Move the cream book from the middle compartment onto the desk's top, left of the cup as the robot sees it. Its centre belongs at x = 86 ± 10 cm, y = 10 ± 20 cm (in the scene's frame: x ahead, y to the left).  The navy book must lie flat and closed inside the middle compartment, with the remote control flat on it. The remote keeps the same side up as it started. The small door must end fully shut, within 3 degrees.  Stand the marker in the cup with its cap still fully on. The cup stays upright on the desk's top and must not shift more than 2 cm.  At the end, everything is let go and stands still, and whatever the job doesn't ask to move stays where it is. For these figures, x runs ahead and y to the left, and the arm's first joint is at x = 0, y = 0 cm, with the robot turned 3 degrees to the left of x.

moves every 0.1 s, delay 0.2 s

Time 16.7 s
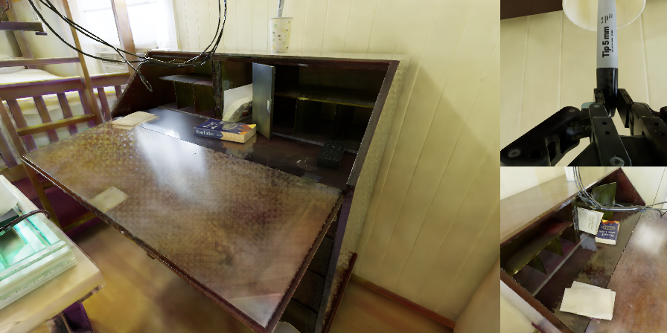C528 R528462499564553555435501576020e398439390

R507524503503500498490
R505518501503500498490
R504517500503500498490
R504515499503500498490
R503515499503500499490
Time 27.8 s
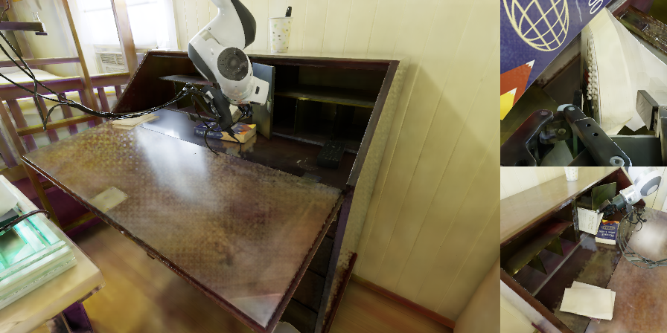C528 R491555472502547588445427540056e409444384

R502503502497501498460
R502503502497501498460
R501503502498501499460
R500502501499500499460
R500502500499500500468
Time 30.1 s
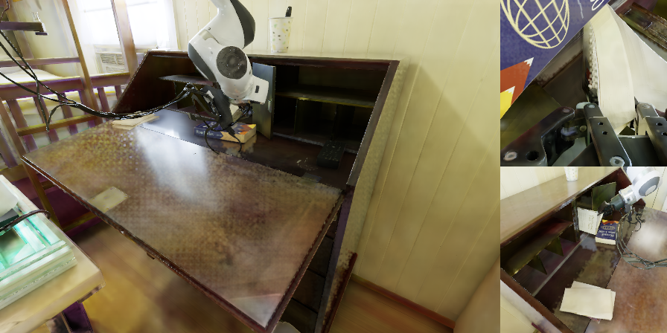C528 R492555474504549587445428542027e407443385

R489473511478513506490
R486473500479508510490
R485474489482504514490
R486476477486500519490
R485475470490499523490
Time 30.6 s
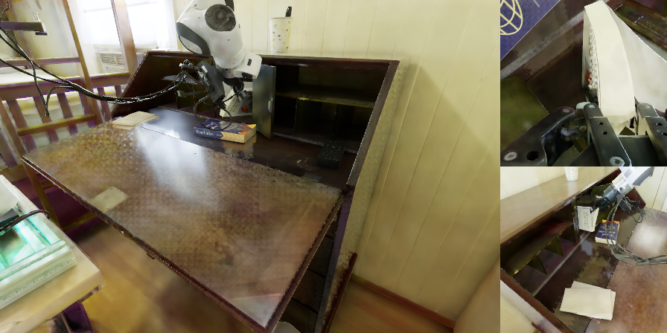C528 R489548479508568573451439562027e400438387

R481477471494499527490
R477477474497501529490
R473475476499502529490
R470472476501503528490
R466465470502504524490
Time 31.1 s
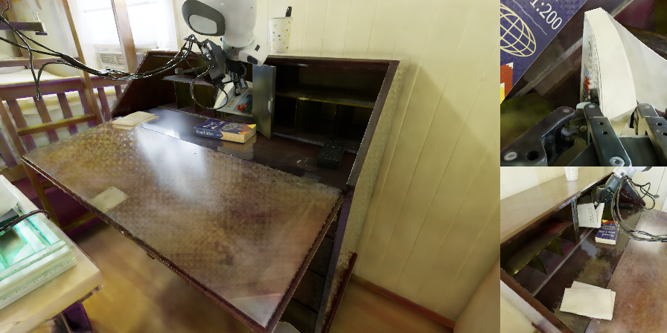C528 R487542471492576564464438570027e398436384

R463457464503503521490
R457448459504503517490
R452439455506502514490
R458446464506502510490
R452443463509502508490
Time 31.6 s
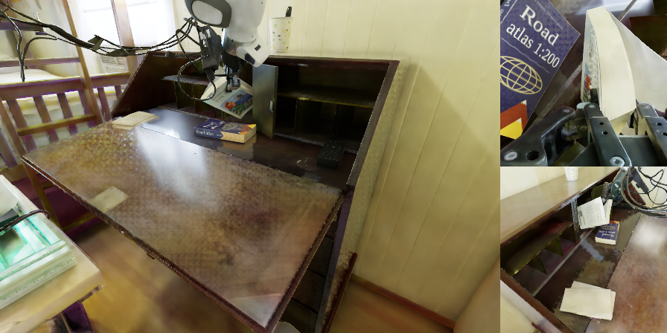C528 R480537462478573564481432571027e397432379

R446442461511502507490
R451450470510501506490
R446445471513501505490
R441441473515501503490
R448449481514500503490
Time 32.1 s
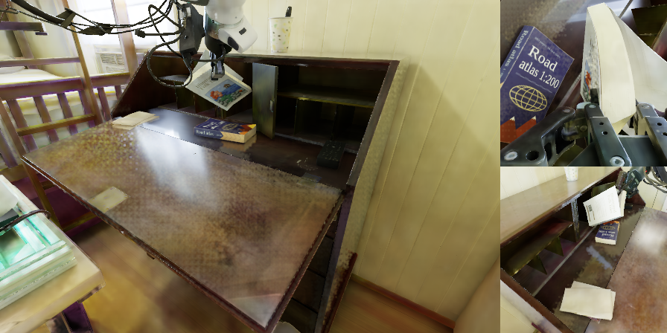C528 R471525450478570568486429569027e386423368

R448442490517500501490
R448437499519500500490
R449430514521501498490
R457442514518500499490
R459439523518501497490
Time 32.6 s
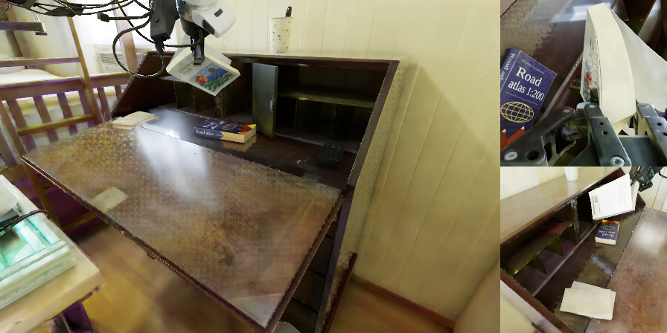C528 R460513444481562576487422561027e373418357

R463440534519501496490
R465436544520502494490
R470442548518501494490
R476449547516501495490
R482458540514500497490
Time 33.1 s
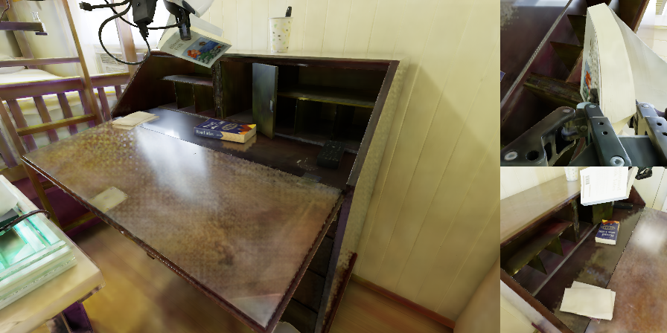C528 R452497455488550586483414548027e363416350

R491465540513500497490
R497467550513500497490
R499468559513500497490
R502472571512499497490
R499475569510498497472
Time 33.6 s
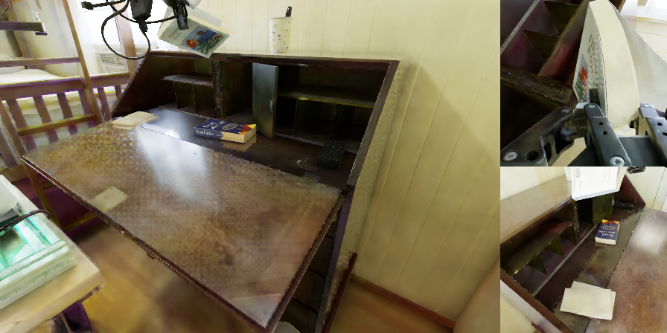C528 R451490463493545589480412543028e361416350

R501482579509497498470
R496487572509496500468
R501492571508496500469
R503493551507497500476
R510493546506499499476
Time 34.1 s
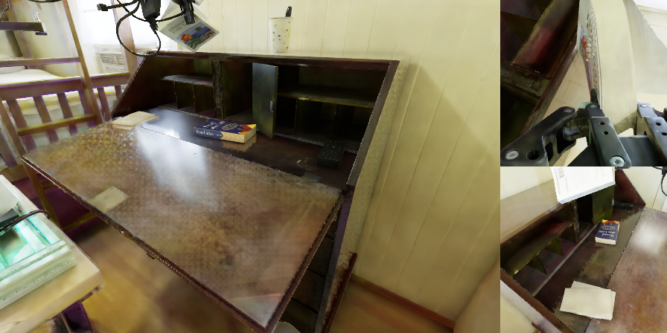C528 R454487477497540591477411539024e365416356

R513490546506499499476
R514491552506500498490
R508491545506499499490
R508494547505499498490
R512497550505500497490
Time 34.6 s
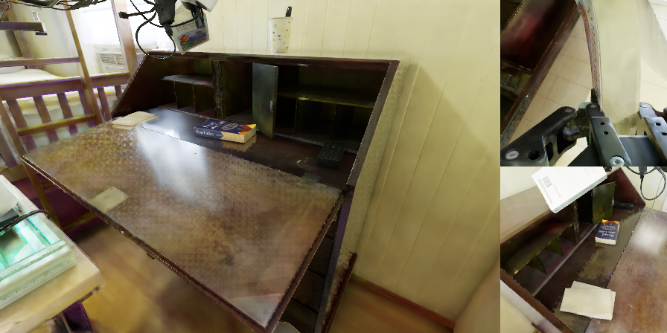C528 R459488491498539592475411537024e373419366

R514498550505500497490
R517506551504501495490
R517511547503501495490
R513512536502500495490
R509517526501499494490
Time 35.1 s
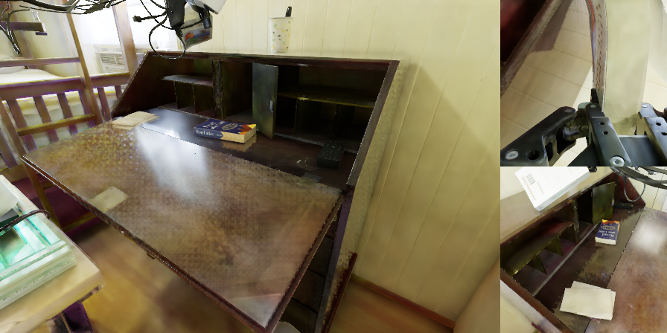C528 R462487504499536593474410534025e378422374

R506520518501499493490
R504522514500499492490
R502520511499499493490
R499521511499498493490
R498523510498498493490
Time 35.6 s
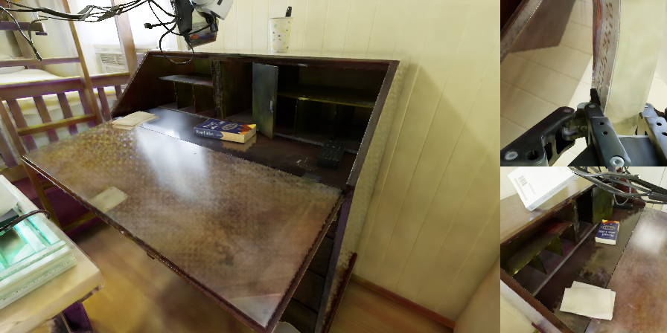C528 R467489510501534594471410533026e382425379

R497525510498498493490
R497526511498497493490
R496528511498497492490
R494527510498497493490
R493525509497497494490
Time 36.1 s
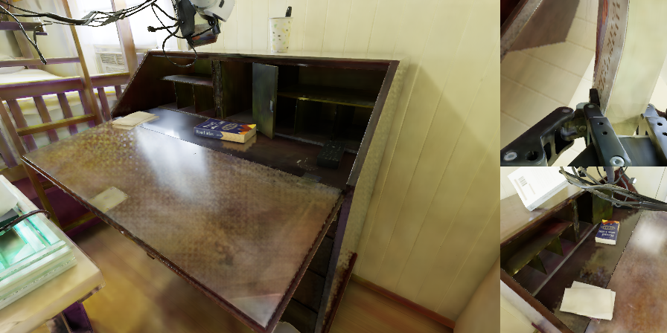C528 R468491511503533594469411533028e384426381

R491523509497497494490
R490522509497496494490
R490521508497496495490
R490521508497496495490
R490521508497496495490
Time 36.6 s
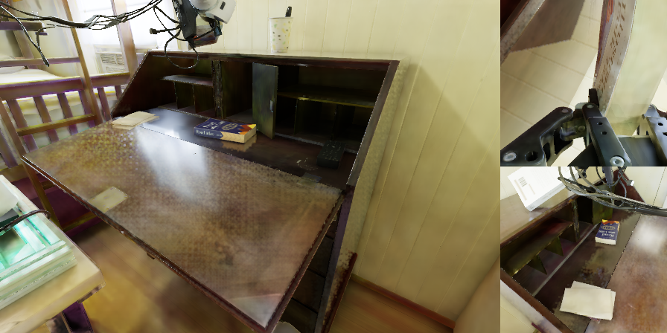C528 R469492512504534594468411533029e384427381

R490521508497496495490
R490521508497496495490
R493509507497499499490
R497497507497501504490
R501487507496504508490
R505477508497505511490
R512478514498506513490
R518482518499507514472
R523492525499507515474
R524498530499506515474
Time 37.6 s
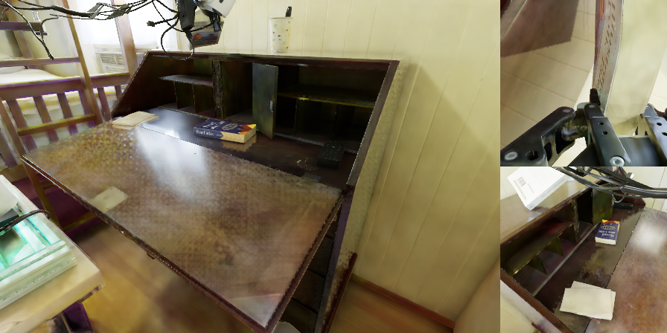C528 R472490513507540592479411540026e384427383

R518497528500504512474
R516498526501503510490
R514498524501502509490
R511497521501502507490
R508498518501501506490
